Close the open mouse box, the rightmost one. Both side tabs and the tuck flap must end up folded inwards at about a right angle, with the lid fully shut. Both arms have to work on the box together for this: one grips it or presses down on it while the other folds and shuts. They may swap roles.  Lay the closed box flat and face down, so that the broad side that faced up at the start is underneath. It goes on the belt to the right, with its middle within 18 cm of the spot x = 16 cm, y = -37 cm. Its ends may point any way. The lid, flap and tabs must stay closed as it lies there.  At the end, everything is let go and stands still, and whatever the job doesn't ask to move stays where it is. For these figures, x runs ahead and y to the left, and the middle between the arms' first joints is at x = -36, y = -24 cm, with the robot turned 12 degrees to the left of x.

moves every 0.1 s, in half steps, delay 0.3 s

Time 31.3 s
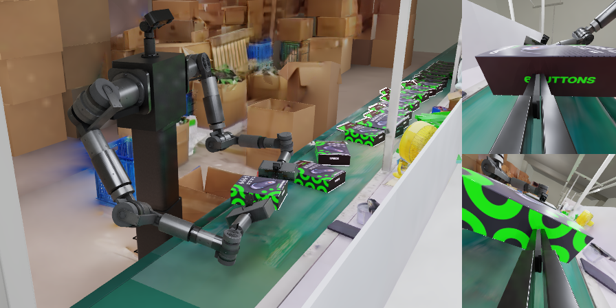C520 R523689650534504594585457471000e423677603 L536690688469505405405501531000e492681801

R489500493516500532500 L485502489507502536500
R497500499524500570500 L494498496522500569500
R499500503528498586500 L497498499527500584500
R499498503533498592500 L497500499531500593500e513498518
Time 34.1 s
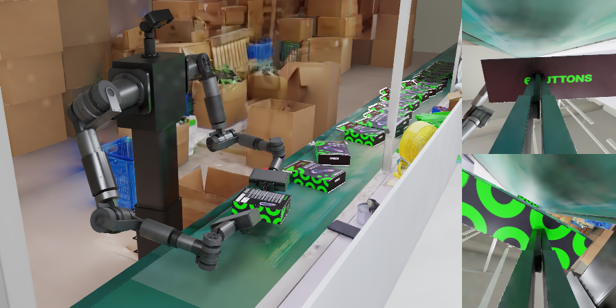C520 R513696640541521589415543529000e408680599 L527699678469518407595500469000e497681808

R491512493493504503500 L488508490506500498500
R491514493489504504500 L488512490507500497500
R489514493489504504500 L488512490507502497500
R488514496490504502500 L488510490507502497500
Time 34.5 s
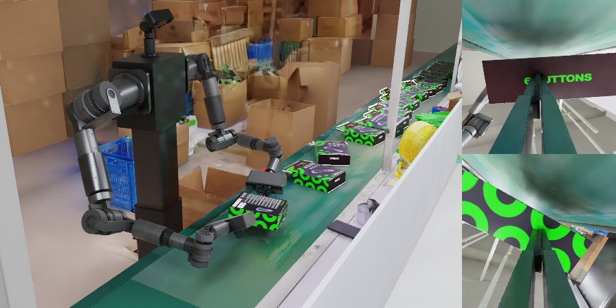C520 R510700637543529585415543529000e402681598 L524702675470525408595500469000e497681808

R490512497493504503500 L490508491506500498500
R492512496493504503500 L490506491504500499500
R493510498494502502500 L490506491504502499500
R491508499494502502500 L491504493504502499500
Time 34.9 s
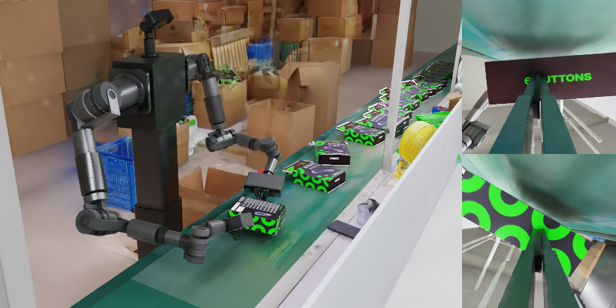C520 R509703635546536581415543529000e398681597 L522705674470531410595501468000e497681807

R494508500494504502500 L493504494505500496500
R496508501494502502500 L494504496
R496508501494502502500 L494504496504502499500
R496506501 L496504495
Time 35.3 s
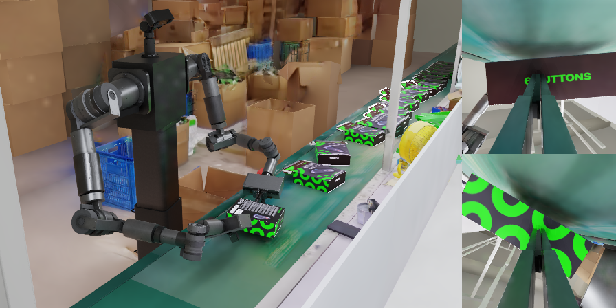C520 R508705634548541578415544529000e396681596 L521707673470535411595500468000e497680806

R496506501496502501500 L496502495504500499500
R498506501494502502500 L495502498
R497506503 L495502498
R497506503498500501500 L497502497502500499500
